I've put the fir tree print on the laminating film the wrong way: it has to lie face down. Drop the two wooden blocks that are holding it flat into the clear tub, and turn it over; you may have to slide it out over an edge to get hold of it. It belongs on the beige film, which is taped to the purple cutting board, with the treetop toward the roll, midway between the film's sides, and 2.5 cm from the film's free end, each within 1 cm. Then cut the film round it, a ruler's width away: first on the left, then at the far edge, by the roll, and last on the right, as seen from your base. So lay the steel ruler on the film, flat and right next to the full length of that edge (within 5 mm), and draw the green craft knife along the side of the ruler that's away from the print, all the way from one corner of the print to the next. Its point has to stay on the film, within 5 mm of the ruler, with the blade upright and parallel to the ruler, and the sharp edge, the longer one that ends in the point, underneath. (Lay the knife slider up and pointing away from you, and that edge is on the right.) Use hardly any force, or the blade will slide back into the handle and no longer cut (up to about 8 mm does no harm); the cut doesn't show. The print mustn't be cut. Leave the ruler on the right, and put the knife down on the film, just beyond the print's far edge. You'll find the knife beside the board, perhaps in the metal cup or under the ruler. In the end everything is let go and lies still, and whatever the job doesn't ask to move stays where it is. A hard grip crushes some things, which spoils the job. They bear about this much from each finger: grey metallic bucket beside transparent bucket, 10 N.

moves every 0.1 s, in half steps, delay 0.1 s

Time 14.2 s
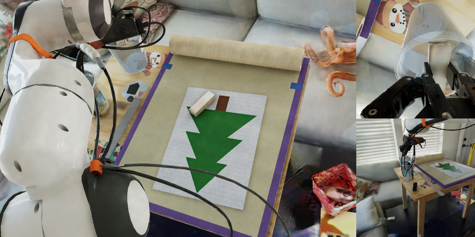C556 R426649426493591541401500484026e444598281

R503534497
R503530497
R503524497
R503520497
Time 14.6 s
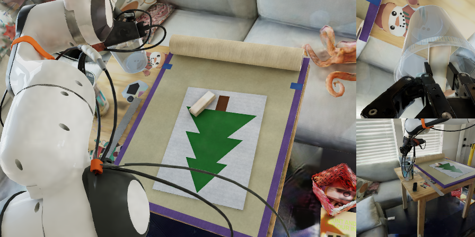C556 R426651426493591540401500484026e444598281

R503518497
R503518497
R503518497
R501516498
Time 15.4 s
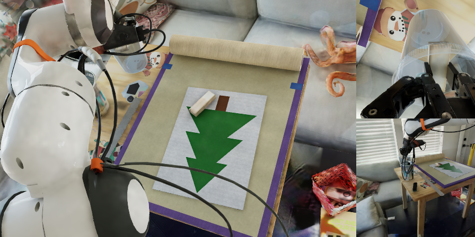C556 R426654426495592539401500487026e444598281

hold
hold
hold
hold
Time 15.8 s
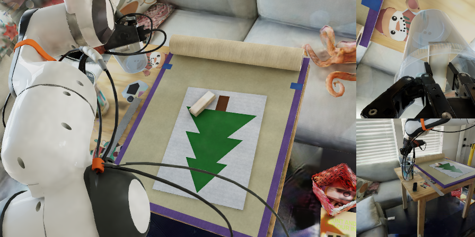C556 R426654426495592539401500487026e444598281

R498498499501498498514
R498498499501498498514
R498498499500498500514
R500500497500498500508
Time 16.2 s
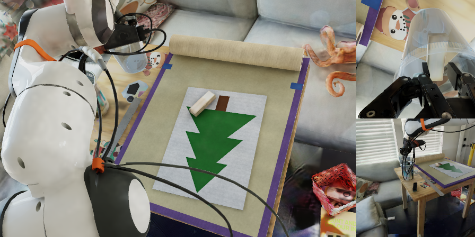C556 R426653426495592540401500487036e444598281

hold
hold
hold
hold
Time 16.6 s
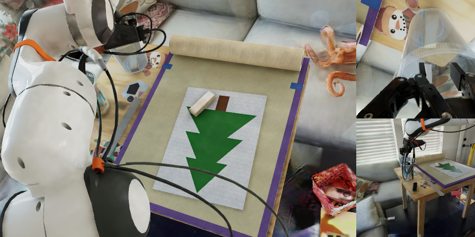C556 R426653426495592540401500487040e444598281

hold
hold
hold
hold
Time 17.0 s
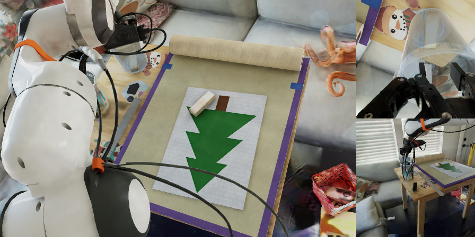C556 R426653426495592540401501486040e444598281

hold
hold
hold
hold
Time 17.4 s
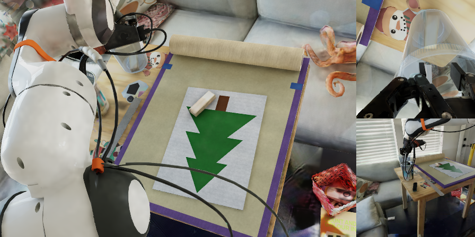C556 R426653426495592540401501486040e444597281

hold
R500476497
R499454492
R501428477
R504410461
R510424434
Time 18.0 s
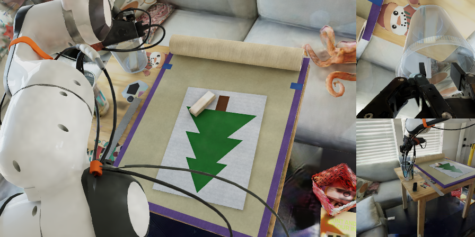C556 R426647425494591542401500486040e444595279

R512446413
R512472410493502499500
R521498402491508498500
R533514401491512498500
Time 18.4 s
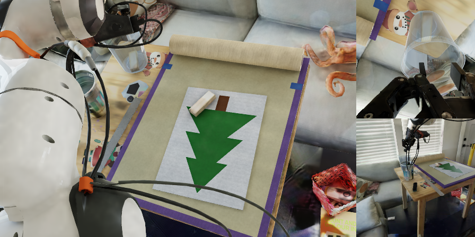C556 R428637415493591541401499486040e447587269

R536520412494516498500
R551528423493524499500
R565532432492534501500
R560528446493532499500
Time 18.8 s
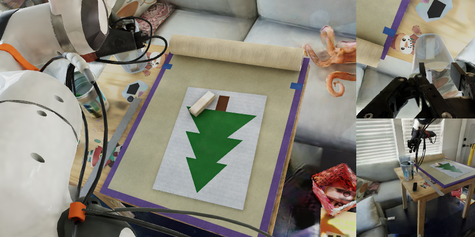C556 R433640404495593537400498492040e449581261

R565530453492536501500
R568532456492540501500
R561528463492538501500
R567528463492540501506
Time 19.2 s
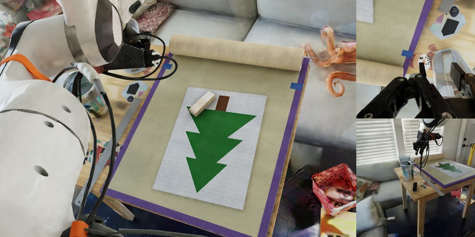C556 R442646397499594533400496508040e451578256

R571530461490542499506
R564524466492538501500
R568526461490540499500
R574528458489542501500
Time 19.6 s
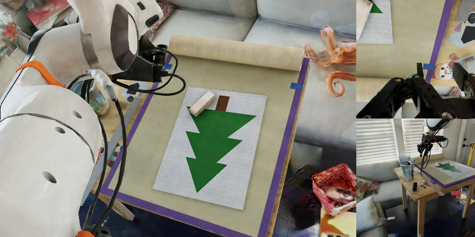C556 R452652391503596528404495527046e452577254

R565524461489538501500
R571524458487540499500
R575526454486542501500
R567520460487538499500
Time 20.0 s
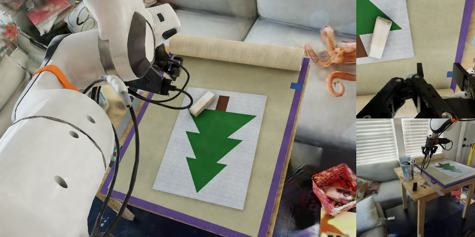C556 R461657386506597523410495544046e454576253

R565520461487536499505
R560516465487534499505
R554514465489532498500
R547510470490530499500
